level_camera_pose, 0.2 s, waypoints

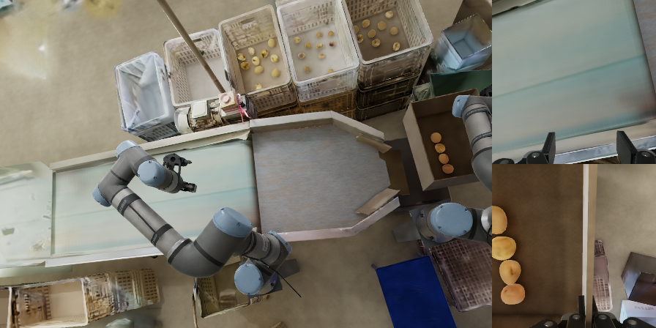R 585 1549 471, -1 97 -26, 99 5 14, 6. L -594 1247 239, -9 100 1, 98 9 -18, 61. Camera 1607, -26 94 24, 96 27 0
R646887368499597474599505514006 L352812310491600501598509482061

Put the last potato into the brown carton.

R653900369502597474598503518000 L351812310491600501598509482060
